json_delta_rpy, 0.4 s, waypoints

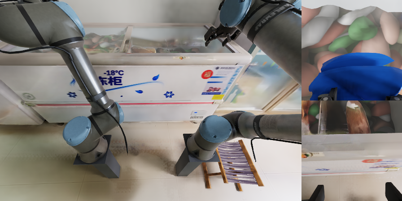R 375 -359 963, 48 0 -88, 0 -100 1, 87. L 754 646 926, 63 6 -77, 9 -100 0, 59. Camera -263 -4 1220, 68 -2 -73, -2 -100 1

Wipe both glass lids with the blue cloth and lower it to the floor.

{"left": {"position": {"x": 32.4, "y": -130.0, "z": 21.8}, "rotation": {"roll": -0.1, "pitch": -0.5, "yaw": 1.2}, "grip": 0.21}}
